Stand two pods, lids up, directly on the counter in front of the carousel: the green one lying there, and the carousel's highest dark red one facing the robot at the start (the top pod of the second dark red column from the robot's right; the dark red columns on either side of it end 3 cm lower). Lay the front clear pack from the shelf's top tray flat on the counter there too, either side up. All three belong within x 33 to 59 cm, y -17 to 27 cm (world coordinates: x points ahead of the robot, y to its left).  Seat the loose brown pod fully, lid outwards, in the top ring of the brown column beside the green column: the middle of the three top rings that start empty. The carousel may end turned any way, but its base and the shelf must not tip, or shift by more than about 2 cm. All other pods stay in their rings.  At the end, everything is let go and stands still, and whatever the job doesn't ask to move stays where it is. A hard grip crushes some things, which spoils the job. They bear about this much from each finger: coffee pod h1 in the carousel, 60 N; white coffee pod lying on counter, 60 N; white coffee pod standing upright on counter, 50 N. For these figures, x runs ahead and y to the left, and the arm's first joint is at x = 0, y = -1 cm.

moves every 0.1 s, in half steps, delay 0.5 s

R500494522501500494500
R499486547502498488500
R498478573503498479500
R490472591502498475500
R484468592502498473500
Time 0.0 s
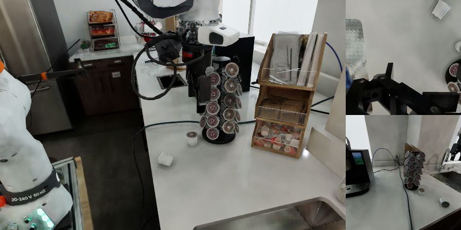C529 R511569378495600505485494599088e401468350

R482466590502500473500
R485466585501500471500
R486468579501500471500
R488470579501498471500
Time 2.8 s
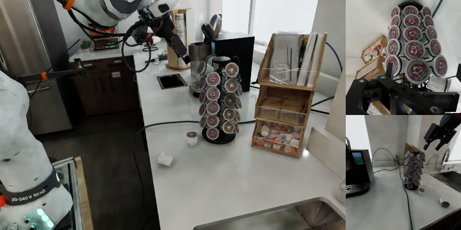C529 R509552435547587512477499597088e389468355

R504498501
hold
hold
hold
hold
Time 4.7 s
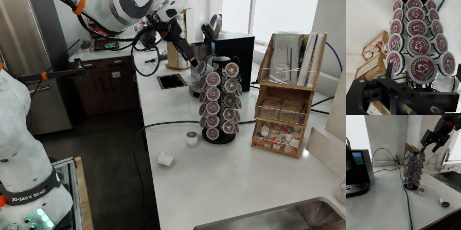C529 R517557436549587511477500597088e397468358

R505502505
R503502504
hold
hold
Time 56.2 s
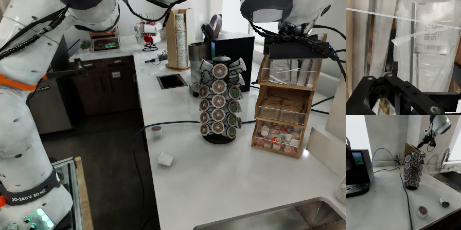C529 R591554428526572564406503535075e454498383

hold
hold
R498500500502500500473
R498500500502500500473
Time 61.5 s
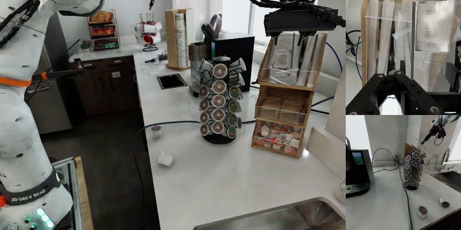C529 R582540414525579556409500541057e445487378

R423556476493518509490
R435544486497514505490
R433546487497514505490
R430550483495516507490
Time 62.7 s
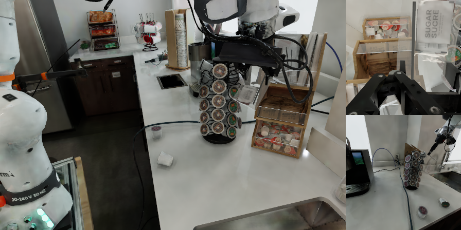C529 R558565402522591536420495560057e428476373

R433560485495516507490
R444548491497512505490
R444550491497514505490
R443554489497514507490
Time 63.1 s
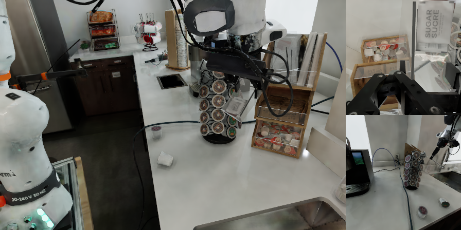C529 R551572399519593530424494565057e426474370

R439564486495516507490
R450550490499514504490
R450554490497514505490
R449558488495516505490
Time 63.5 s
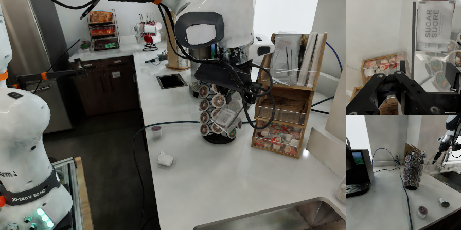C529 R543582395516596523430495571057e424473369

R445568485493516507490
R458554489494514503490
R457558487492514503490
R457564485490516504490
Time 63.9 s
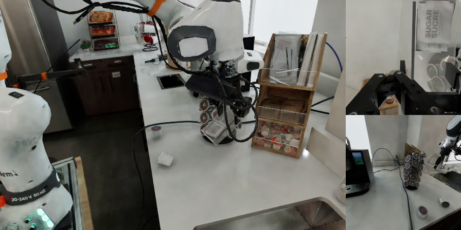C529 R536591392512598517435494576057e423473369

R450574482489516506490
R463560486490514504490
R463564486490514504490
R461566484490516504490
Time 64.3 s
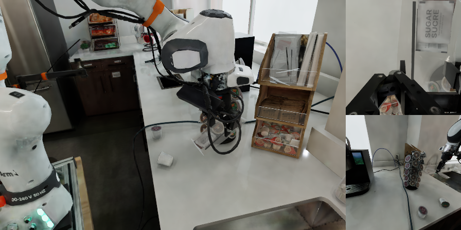C529 R530599390508599514440494580057e423473370

R455576483491518506490
R466560487492516503490
R471568486494516501490
R475574486494516501490
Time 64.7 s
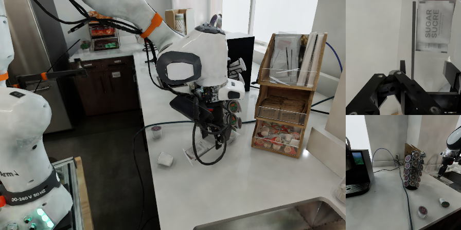C529 R522609386503600507446496584057e425475374

R477574485496514501490
R483580484496512501490
R492582487498508498490
R498572490499506496490
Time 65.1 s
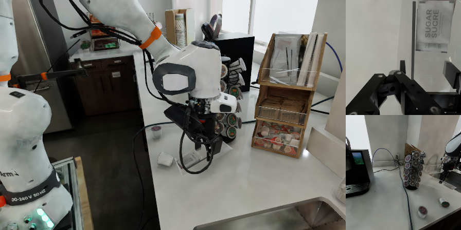C529 R516617384498600501450498587057e426477379

R507560491499502494490
R513542494501502494490
R516530497503500493490
R516520497503500493490
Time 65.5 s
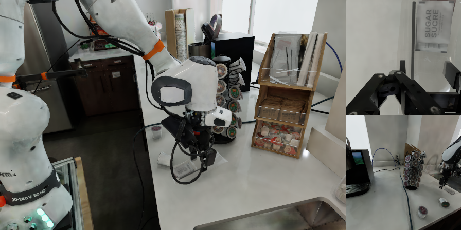C529 R511629383494600498456499590057e431482386

R516514497503500493490
R514508496503500491490
R514504496503500491490
R512502496503500493490
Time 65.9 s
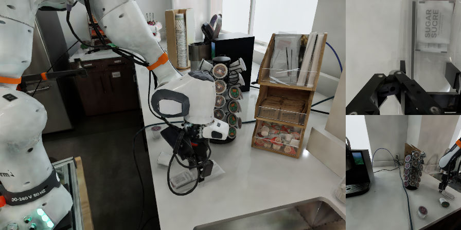C529 R510637382493600497457500590057e435486390

R510502496503500493490
R510502496503500493522
R508502497501502494522
R503502495501502496522
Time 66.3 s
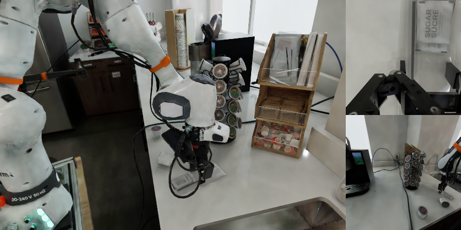C529 R510638382494600497457500590057e436487391

R500502498500500498514
R498502498500500500505
R496500499
hold
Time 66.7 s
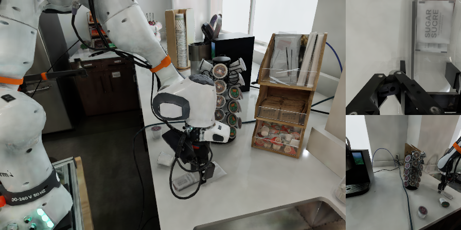C529 R512638382496600498457500590065e436488391

hold
hold
hold
hold
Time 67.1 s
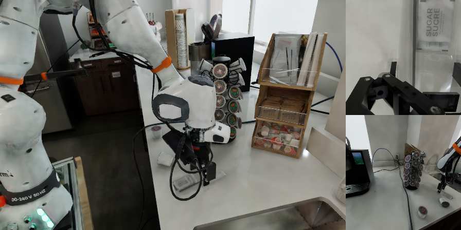C529 R512639381497600498457500590079e436488391

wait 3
R496472503
R493446505500504498500
R469432521501518494500
R442426540503532491500
R418440554502542489500
R404454560502546488500
R400466559504548487500
R404472556504550485500
R408472555504550485500
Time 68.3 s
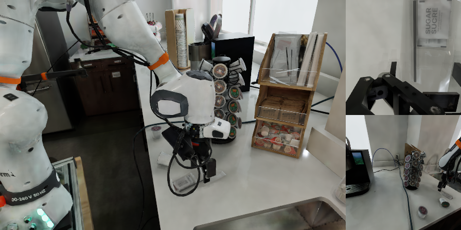C529 R512633382500600498464502593079e431484389

R410472555506550487500
R418476554506548487500
R429480550504542489500
R444482541502536489500
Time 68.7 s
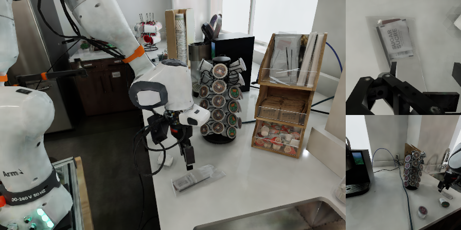C529 R499627391507600497487504599079e418477385

R472482527502526489500
R487480520500522488500
R495480517500520490500
R497480519500520490500
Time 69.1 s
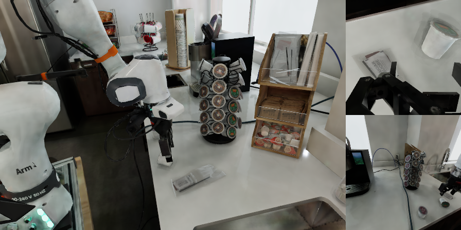C529 R486624398512599496510503599079e407474383

R497480519500518490500
R495482519501516492500
R495482519501514492500
R495482521501514494500e445514521
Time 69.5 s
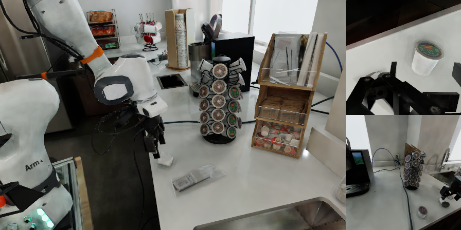C529 R479624402515599495521502598079e399474384

R495482521501514494500e445516521
R501484518499512496500
R505484515499508496500
R507486515
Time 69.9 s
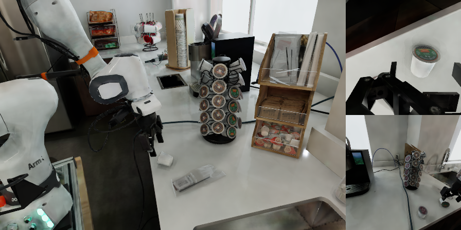C529 R477623403517598494528501596079e393474385

R507488517
R505488517
R503490518
R505488517
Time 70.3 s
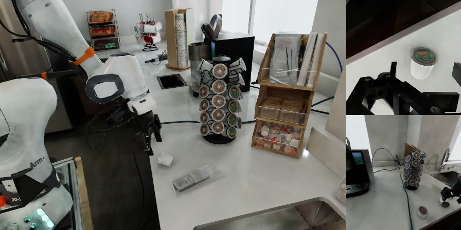C529 R476622404519598493532501595079e389476387

R507490515
R506492509
R503496504
hold
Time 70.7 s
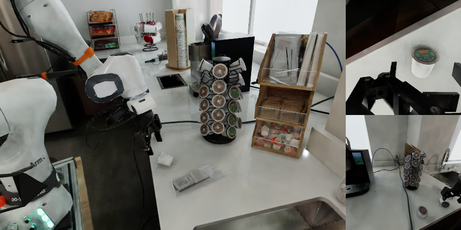C529 R476622403519598492533501594079e388476388

hold
hold
hold
R500524498
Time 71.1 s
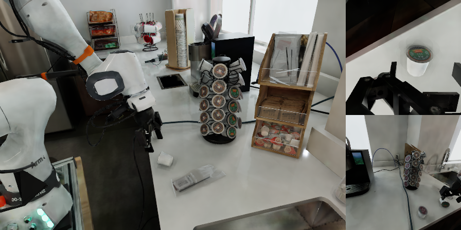C529 R477620406520598493534500594079e386477388

R502546498
R508562497
R512566500
R515552506506500501500
R516538512508500501500
R512524514508498501500
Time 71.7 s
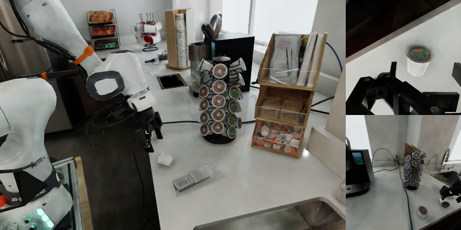C529 R476622405520598491534502594079e389477390

R508518513508496501500
R506512509506494499500
R503508506506494499500
R503504504504494499500
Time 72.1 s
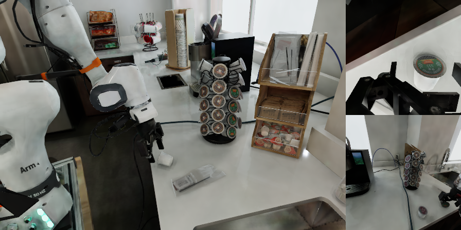C529 R477632403519598489536503593079e399479395

R500500502504494499500e513496492
R500498502504494499500
R500498502504494499500
R500498500502494500460
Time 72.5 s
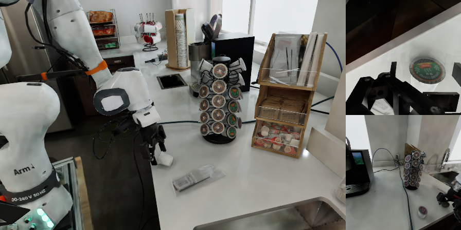C529 R478635404519598491536502593079e404480396

R500498500502496500460
R498496498502498502460
R498498498502498502460
R496498499500500502468
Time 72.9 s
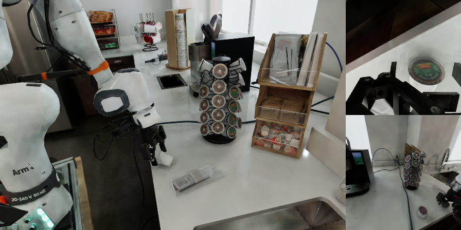C529 R479635405520598492535501593079e405481397

R495500497500500500476
R495502497500500500477
R495502497498500500477
hold
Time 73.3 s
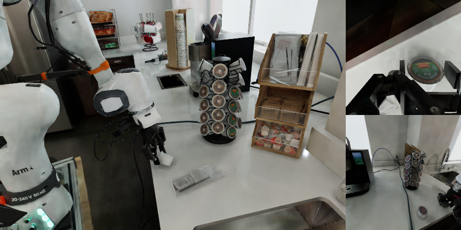C529 R479635405520598493534500594050e406480396

hold
hold
hold
hold
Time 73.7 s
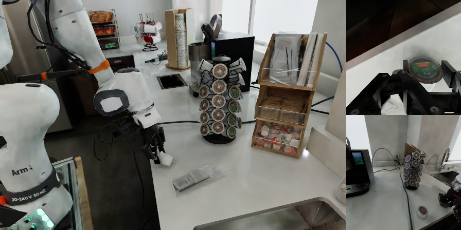C529 R479635405519598493534500594050e406480395

hold
R502472500500502502490
R504442499
R505438505511508516490
R502444514521512529490e508458414
R505464519529516540490
R514478522536518545490
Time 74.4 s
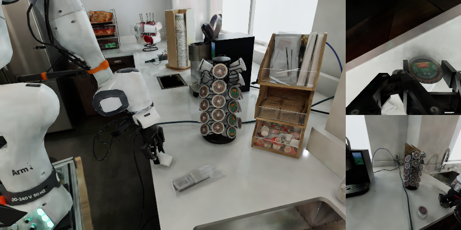C529 R478634404520598493533500594050e404479394

R523482529538516547490
R533478531540514544490
R538476536541516542490
R540476536539516540490
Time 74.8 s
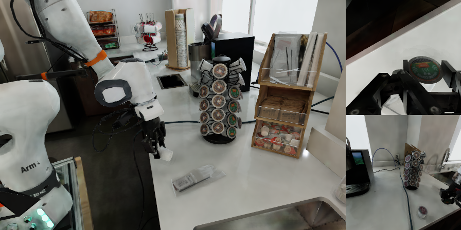C529 R479627404510599496538500593050e402476388

R538482532535516541490
R539490526531514540490
R537498518527514540490
R537506514523512541490
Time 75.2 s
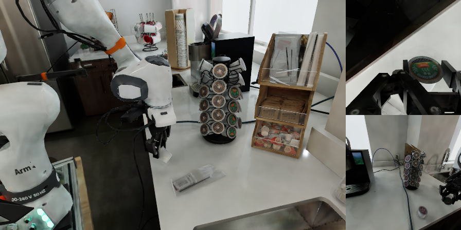C529 R479626404488599511546496589050e411474382

R536512510523512543490
R536516510523512543490
R534518509523514545490
R532520507523514545490
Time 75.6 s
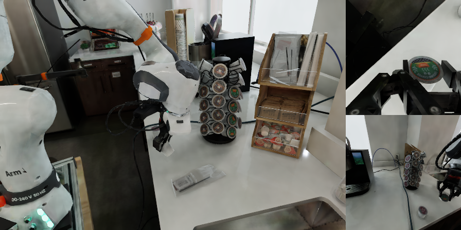C529 R482621410467587536557488582050e421477383

R532520507524514547490
R530520507524512547490
R530526507524512549490
R528530510524512551490
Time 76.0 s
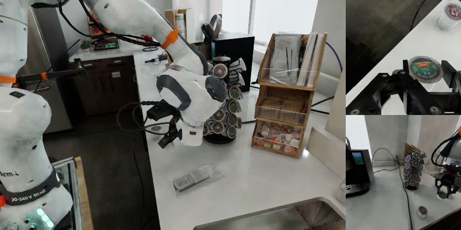C529 R485619412453572551565488575050e433485389

R523544506517510540490e597596484
R516552501507506531490e575580486
R511550502502504522490
R507542505499502518490
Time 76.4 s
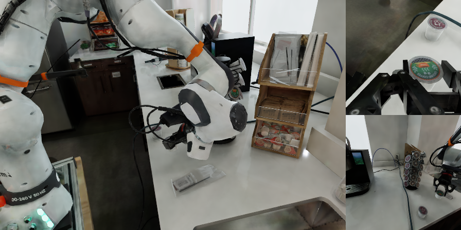C529 R488618414445552565572491569050e446495390

R505536507498502514490
R505534505498502514490
R504534501498502514490
R504534499498502514490
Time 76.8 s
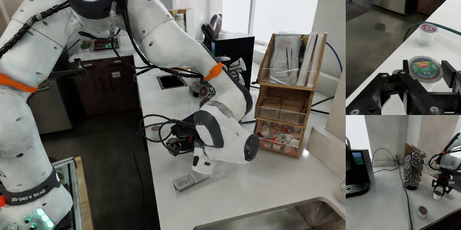C529 R491622414441539571576495565050e456505389

R504530497498504514490
R502524498498504514490
R502520498498504512490
R502518498498502512490
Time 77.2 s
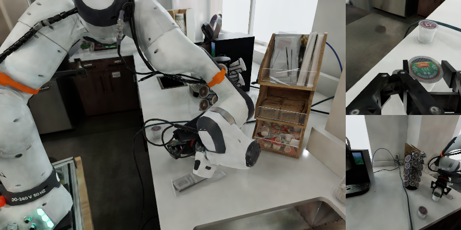C529 R491625415440538571575495566050e458508389

R502516498498502512490
R502518498498502512490
R500518498498502511490
R499514496497502509490
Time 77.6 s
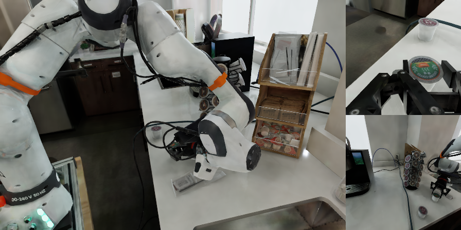C529 R491626415440537571576496565050e460510389

R500506498
hold
hold
hold
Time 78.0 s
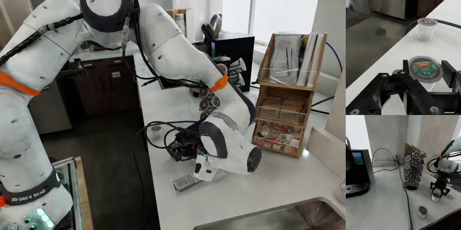C529 R491627415440535572576498565050e461511389

hold
hold
hold
hold
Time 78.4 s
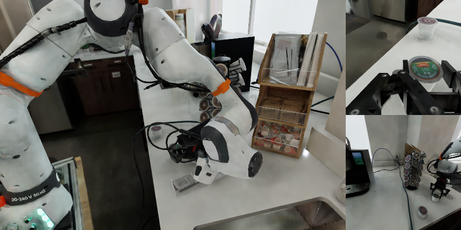C529 R492628415439533572577501564050e462513388

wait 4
R498504500500498498530
R498504500500498498530
R498504500500498498530
R496498501502498500522
R496496499502500500514
R497496496502500500505
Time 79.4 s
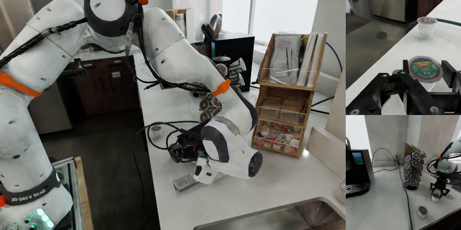C529 R492628415439533572577501564050e462513388

R497496496
R497496496
R497496496
R497496496
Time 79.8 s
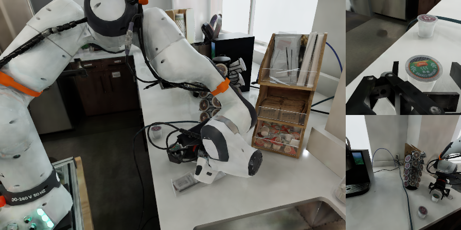C529 R492629415439535571576501565077e462513389

R500494498
R500494498
R502494498
R500494498
R500494500
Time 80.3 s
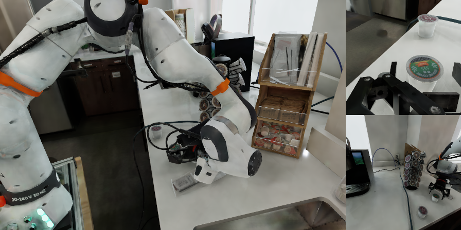C529 R491629415439535572576501565079e462513389

R503470495
R509444491
R512424486
R514412486
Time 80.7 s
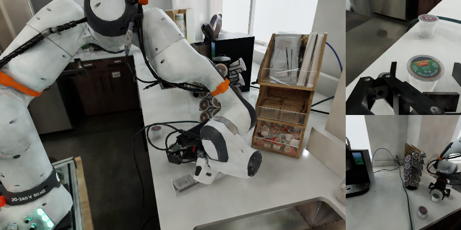C529 R491629415439535572576500565079e462513389

R511422490
R507434495
R502454500
R498468502497500505500
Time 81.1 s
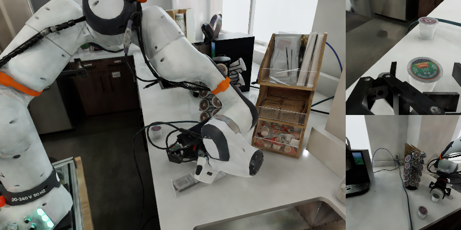C529 R493625413439534572576499565079e461510387

R495480505497500505500
R495484505497500505500
R497488505495502505500
R497490505495502505500
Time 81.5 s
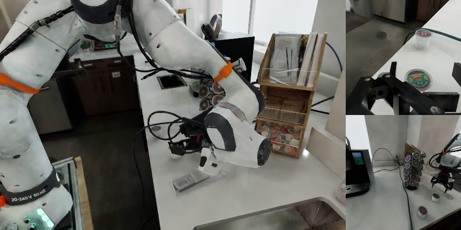C529 R495614411440534572576497565079e459505385

R497492505495500505500
R497492507497500505500
R497494507
R497494507
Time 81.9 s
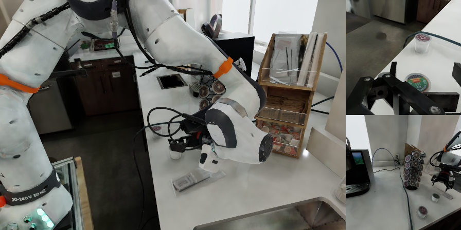C529 R495613410440534572576497565079e458503384

R499494506
R499496504
R500496502
hold
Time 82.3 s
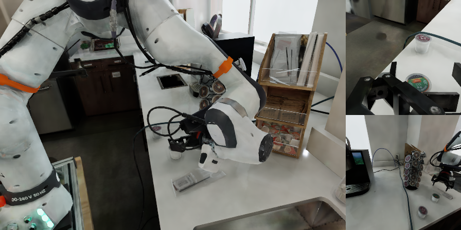C529 R495612410440534572576498565079e458503384

hold
hold
hold
hold
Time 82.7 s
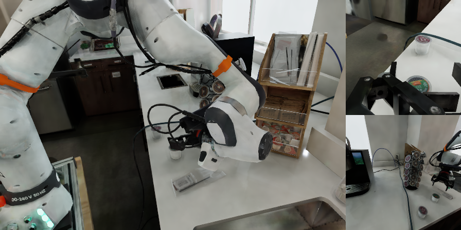C529 R494611411439534572576500565079e458503384

hold
hold
hold
hold
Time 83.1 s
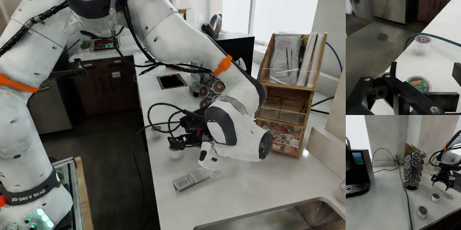C529 R495611411439534572576500565079e457503384

hold
hold
hold
hold
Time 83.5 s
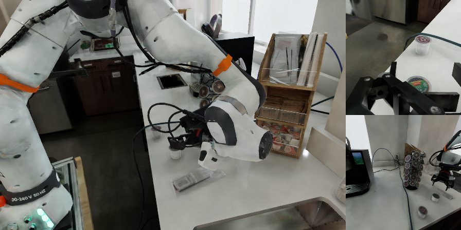C529 R495611411439534572576500565079e457503384

hold
hold
hold
